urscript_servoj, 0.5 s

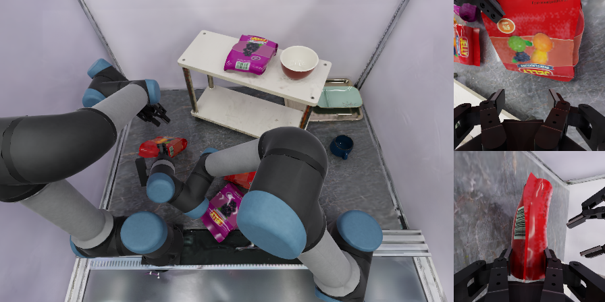R joints -116 -57 108 -180 -126 -49, 306 305 132, 75 21 -63, 63 7 77, 35. L joints -178 -82 115 -112 -121 201, 441 331 154, -15 -52 -84, 22 81 -54, 57. Camera -160 32 947, 50 4 -86, 0 -100 -5
servoj([-2.0211, -0.9946, 1.8823, -3.1441, -2.1918, -0.8486]) # right
rq_move(151) # right
servoj([-3.1032, -1.4335, 2.0129, -1.9513, -2.1161, 3.5009]) # left
rq_move(84) # left

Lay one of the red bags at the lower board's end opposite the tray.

servoj([-2.0642, -1.0478, 1.9958, -3.2717, -2.2087, -0.9096]) # right
rq_move(255) # right
servoj([-3.0928, -1.4535, 2.0259, -1.9812, -2.0585, 3.4745]) # left
rq_move(1) # left
